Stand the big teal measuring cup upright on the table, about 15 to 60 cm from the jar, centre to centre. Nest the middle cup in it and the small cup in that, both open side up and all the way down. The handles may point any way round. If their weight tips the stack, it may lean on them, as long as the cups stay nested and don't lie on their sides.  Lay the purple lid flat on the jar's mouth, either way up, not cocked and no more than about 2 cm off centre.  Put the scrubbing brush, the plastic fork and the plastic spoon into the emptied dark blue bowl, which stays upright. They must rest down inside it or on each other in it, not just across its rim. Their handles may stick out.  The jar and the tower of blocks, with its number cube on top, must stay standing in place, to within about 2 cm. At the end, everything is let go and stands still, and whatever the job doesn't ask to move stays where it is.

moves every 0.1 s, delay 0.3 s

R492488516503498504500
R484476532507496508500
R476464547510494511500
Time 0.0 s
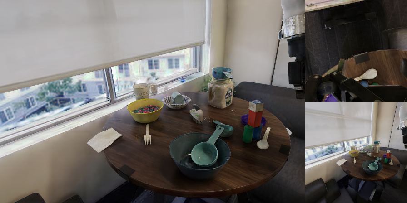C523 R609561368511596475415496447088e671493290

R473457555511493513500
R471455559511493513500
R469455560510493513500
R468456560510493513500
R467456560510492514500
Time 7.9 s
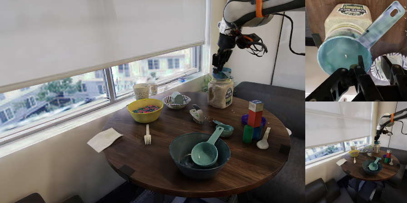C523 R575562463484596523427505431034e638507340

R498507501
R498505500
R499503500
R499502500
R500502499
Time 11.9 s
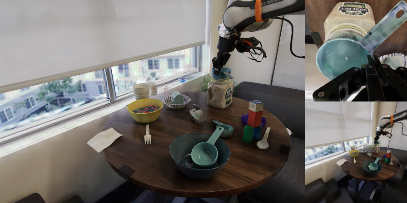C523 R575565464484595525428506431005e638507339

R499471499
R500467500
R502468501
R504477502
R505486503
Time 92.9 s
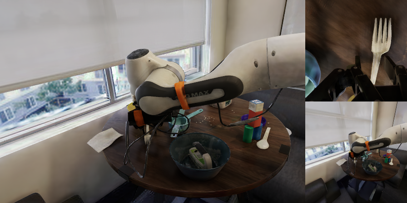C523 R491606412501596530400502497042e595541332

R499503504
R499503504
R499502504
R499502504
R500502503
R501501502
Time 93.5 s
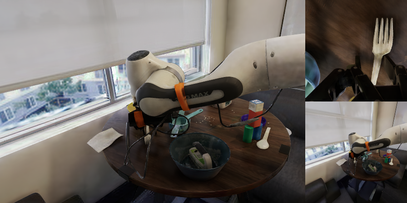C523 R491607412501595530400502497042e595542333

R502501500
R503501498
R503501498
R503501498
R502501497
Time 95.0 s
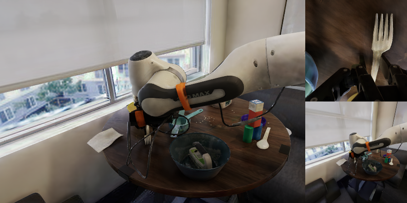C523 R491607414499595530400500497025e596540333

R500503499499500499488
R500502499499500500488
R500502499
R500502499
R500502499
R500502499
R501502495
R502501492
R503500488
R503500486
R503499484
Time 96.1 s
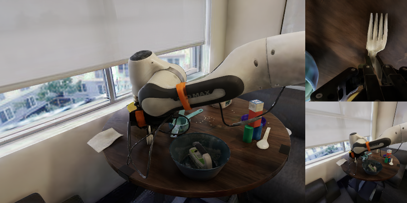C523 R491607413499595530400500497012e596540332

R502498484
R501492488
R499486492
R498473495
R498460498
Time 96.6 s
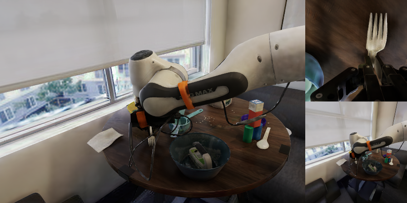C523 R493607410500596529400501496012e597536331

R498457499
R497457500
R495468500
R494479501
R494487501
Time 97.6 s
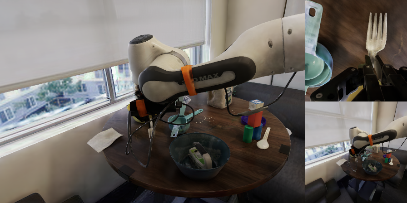C523 R494596408500596528400501497012e599532330

R496498501
R497501501
R498503501
R499503502
R500501501
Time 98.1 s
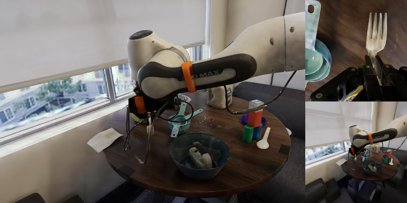C523 R492593408499596529400500496012e598533330

hold
R501499501
R501499501
hold
hold
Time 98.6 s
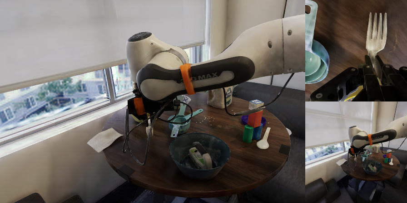C523 R492594408499596529400500496012e598533330

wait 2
R505492492
R510484484501499500490
R520473469505495502490
R529464457508491503490
R537465451511489503490
R544472446511488503490
R549485447509489502490
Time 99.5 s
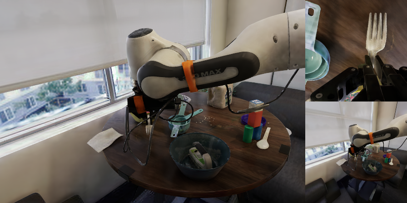C523 R492590405497595532400499494012e600529327

R550500448509489502490
R547505450510488502490
R544506451510488503490
R542504449511488503490
R540502448511488504490
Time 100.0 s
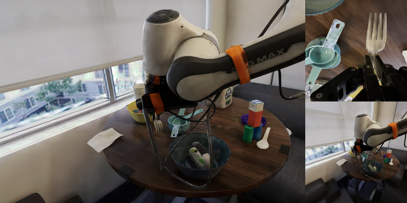C523 R500579391489589544402497481012e617508314

R538501449511488504490
R536504450509489503490
R534507452508490503490
R527516461505492503490
R520522470503494503490
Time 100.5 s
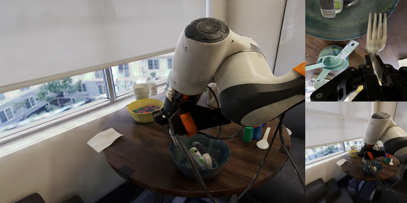C523 R510579376482582554405500469012e633498307

R513519479502495502490
R508519486501496502490
R504516488501496502490
R502515490501496502490
R500514491501496502490
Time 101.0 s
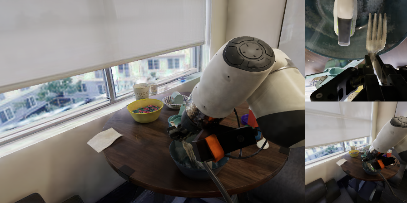C523 R518585367479579557407501464012e641495305

R499514492501496502490
R498514493501497502490
R498514493501497502490
R498511494500497502490
R498510494500496502490
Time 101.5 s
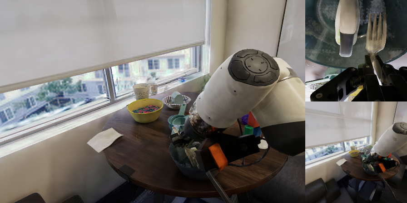C523 R519590366478579558407501464012e640495305

R498509494500496502490
R499507494501496502490
R499506494501496502490
R499505493501497502490
R499504493500497502490
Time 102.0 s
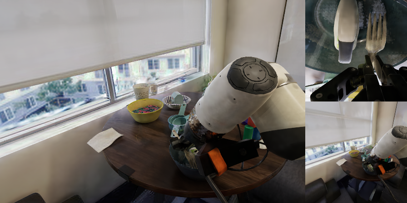C523 R519592366478579558407501464012e639495305

R499504493500497502490
R499504493500496502490
R500503494500497501490
R501502496
R501499497
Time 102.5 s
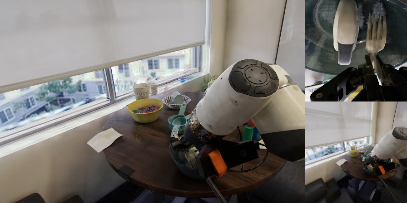C523 R518593365477578558407500463012e639495305

R501498498
R501497499
R501497500
R501498500
hold
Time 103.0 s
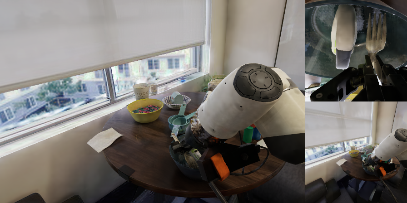C523 R518594364476578557408499461012e639495305

hold
hold
hold
R501500500500500500514
R500500500500500500511
R500500500500500500511
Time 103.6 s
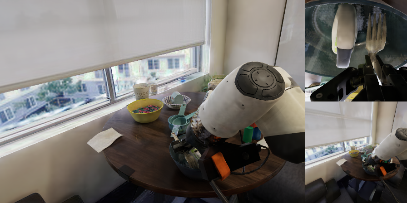C523 R518594364475578557408499461012e640495305

hold
hold
hold
hold
hold
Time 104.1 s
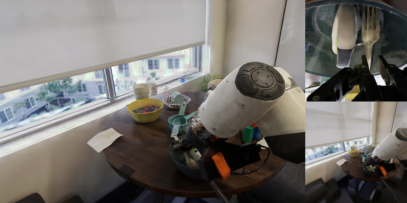C523 R518594364475578557408499461023e640495305

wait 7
R500496500
R500492500
R501477501
R503464501
R515451509
R528442516498501497500
R540441523496501497508
R548444526494501496508
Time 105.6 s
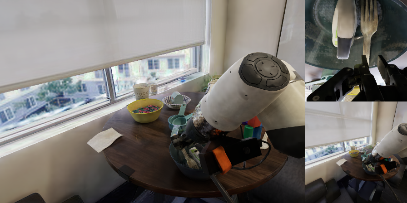C523 R518588365474578557408498461023e643494305

R554450528492502496506
R557457527490502495500
R554469524490501495500
R548478520491500496500
R543484518491500496500
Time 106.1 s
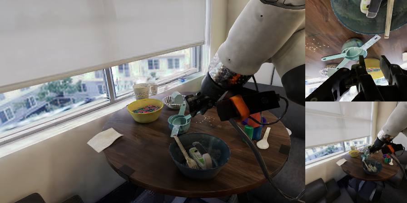C523 R532566375477580555407497464031e659492303

R530493510493500496500
R530496511493500496500
R532498513492500496500
R537497517491500496500
R529498513493500497500
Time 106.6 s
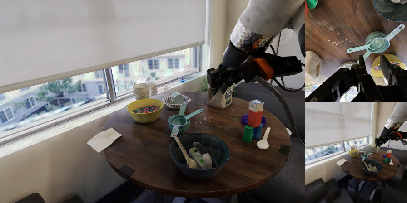C523 R549556384481585549406497467031e671492302

R531498514493500498500
R533501514493500498500
R538503517491500497500
R530503513493499497500
R530506513492499498500
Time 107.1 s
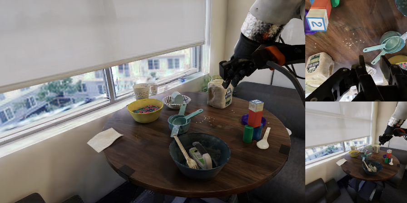C523 R561554391484588544405498469031e676493302

R531509513492499498500
R536512516491500497500
R528509512493500498500
R527513512493500498500
R528517512492499498500
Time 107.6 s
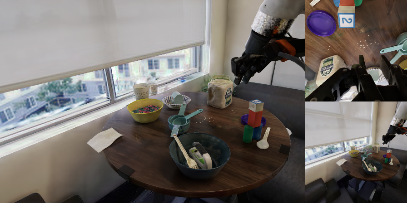C523 R574555398487591539404498471031e680494302

R532522514491500497500
R525518511493499498500
R523521511493500498500
R522525511493500498500
R525531513492500498500
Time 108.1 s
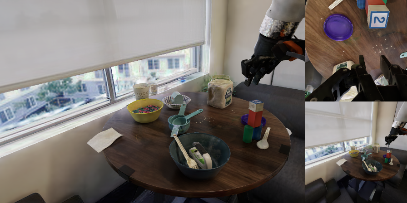C523 R586560405490594533404499474031e682494302

R518525512493500499500
R517528514494500499500
R516530515494500499500
R519536518494500499500
R513529515495499499500
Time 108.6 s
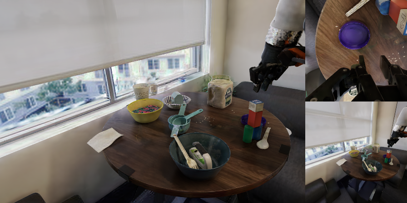C523 R597568409493596527403500476031e682494303

R513529516496499500500
R512527516497499500500
R512526516
R509521513
R507518511
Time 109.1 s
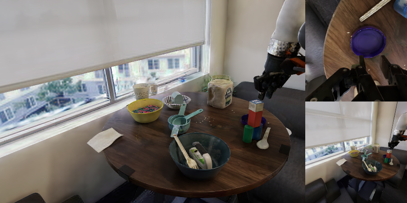C523 R605578413495597522403501477031e680494305

R505515510498499501500
R504514510
R504513510
R503512510
R503511509
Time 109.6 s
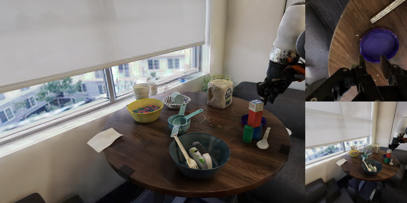C523 R610585416496598520403501477031e679494306

R502511509
R501508508
R501508508
R500507508
R500506507
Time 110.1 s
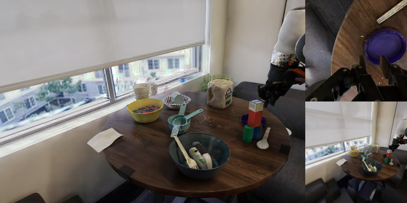C523 R612588417496598520403501477031e678494307

R499505506
R498504506
R497503505
R497503506
R498502505
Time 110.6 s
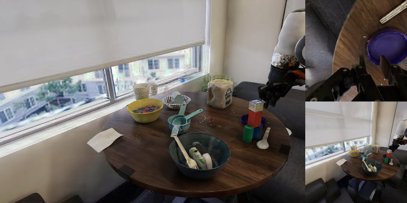C523 R613590418496598520403501477031e677494307

R499501504
R499499503
R499498503
R499497502
R499498501
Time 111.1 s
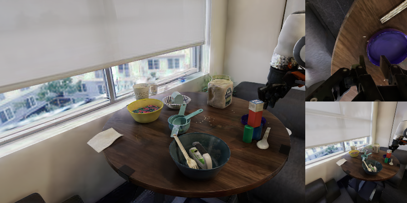C523 R613591419495598519403500476031e676493308

hold
hold
hold
hold
hold
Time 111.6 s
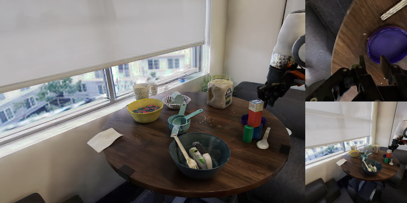C523 R612590420495598520403500476031e675493308

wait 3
R500512501
R499522503
R498528504
R497524504
R497522504
R497519504
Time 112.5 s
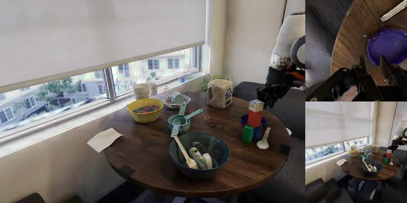C523 R612593420495598519403500476031e674493309

R498518504
R498517503
R498514502
R498513501
R498512501
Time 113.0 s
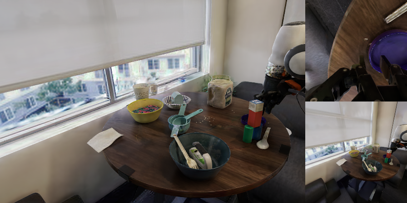C523 R612600421496598518403501477031e669493312

R498513501
R499512501
R499511501
R499508500
R499506500
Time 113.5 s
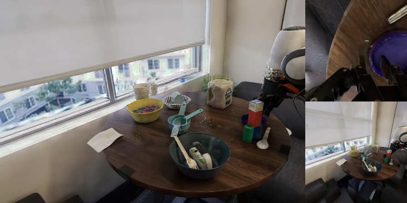C523 R612603422496598518403501477031e666493313

R499504499
R499504499
R499504499
R499503499
R500502498
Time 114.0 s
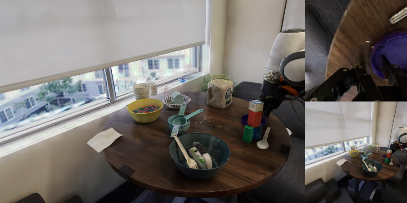C523 R612605422496598518403501477031e664493314

hold
hold
hold
hold
hold
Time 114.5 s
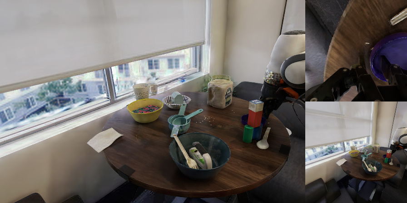C523 R611606422495598519403500476031e665493314

R500499500500501500470
R500499500500501500470
R500499500500501500473
R500499500500501500483
R501499500500501500492
hold
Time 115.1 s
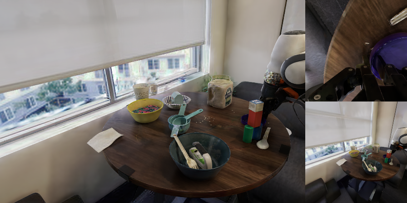C523 R611606422495598519403500476013e665493314

hold
hold
hold
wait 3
R500494499
R500488499
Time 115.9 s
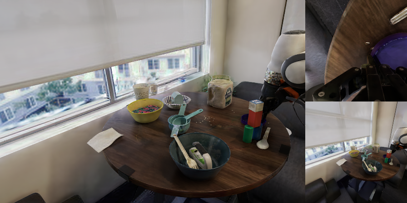C523 R611606422495598519403500477004e665493314

R500475499
R502465500
R502463501
R503466501
R504478501
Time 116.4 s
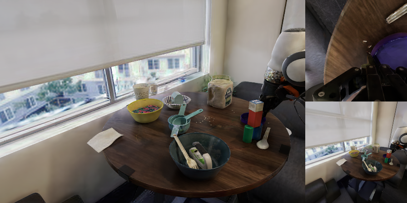C523 R611603422494598520403499477004e667493313

R504489501
R503496501
R503499501499500497497
R502499501500500497497
R502499502500500497497
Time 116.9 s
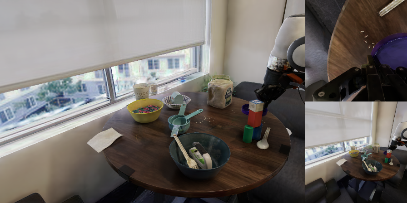C523 R611593422493598520403497477004e672493310

R502499502
R501499502
R501500503
R500501502
R500502502
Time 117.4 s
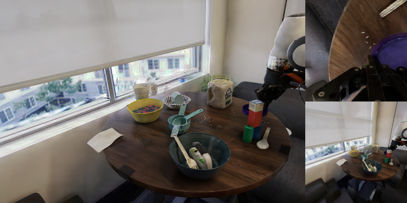C523 R611593421494598520403499477004e672493310

R500502501
hold
hold
hold
hold
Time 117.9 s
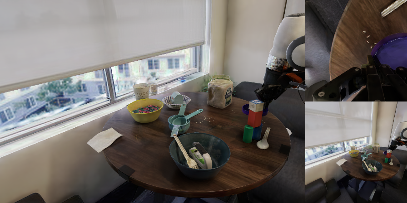C523 R611593422495598520403500477004e671493310

hold
R497489506
R495479513
R491464521500502500497
R487455527499503500497
R484449531499505501497
R481448533499506501497
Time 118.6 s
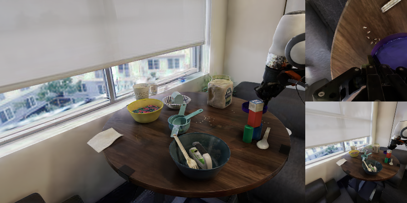C523 R611590424496598521403501478004e670493311

R480450535499506500497
R479451537499506500497
R478456543499507499497
R478460549499507499497
R479473554500506499497
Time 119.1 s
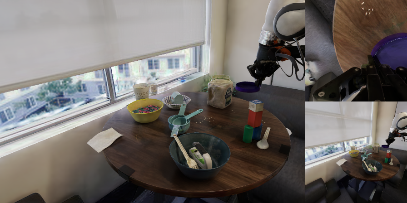C523 R608570435496598522401499486004e663493314

R480484556500505498497
R484494549500503498497
R484499549500503498497
R483501550500503499497
R484500547500502499497
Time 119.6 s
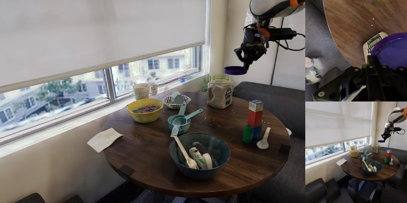C523 R600557450498598522400498497004e645498323

R485504542
R486507536501500499497
R489505526
R491507517
R493507511
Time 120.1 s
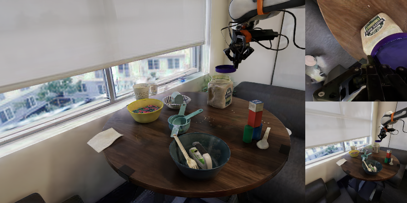C523 R596559465501598522400500503004e632507336

R495508507500498502497
R496507506500498503497
R496506506500498503497
R496506506501498503497
R496506505501498503497
